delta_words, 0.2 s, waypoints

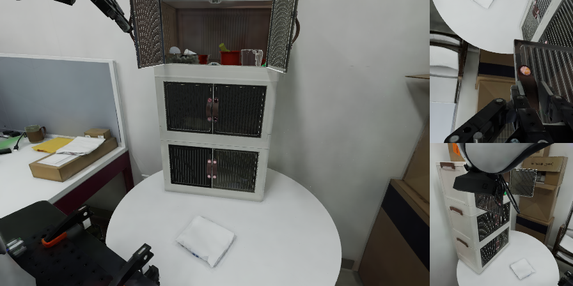R -244 -59 659, 62 78 3, -3 -2 100, 22. Camera 624, 1 40 92, 100 -2 0

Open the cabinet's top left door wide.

R left 6 up 2 away 2 tipnear 1 ccw 1 close 22
